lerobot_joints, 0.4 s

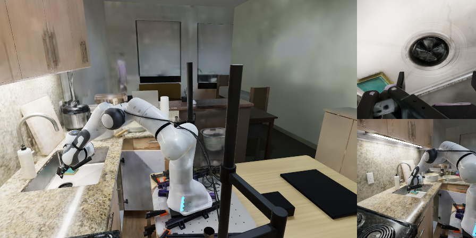R joints -35 61 0 -81 -2 165 4, 657 -468 -58, 31 -23 -92, 58 81 -1, 88. Camera 181 811 673, -20 -94 -29, -98 21 0
{"j1.pos": -35.2, "j2.pos": 60.8, "j3.pos": -0.1, "j4.pos": -80.6, "j5.pos": -2.4, "j6.pos": 164.8, "j7.pos": 4.0, "grip.pos": 100}

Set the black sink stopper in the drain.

{"j1.pos": -35.0, "j2.pos": 58.0, "j3.pos": -0.1, "j4.pos": -84.9, "j5.pos": -2.3, "j6.pos": 165.4, "j7.pos": 4.1, "grip.pos": 100}
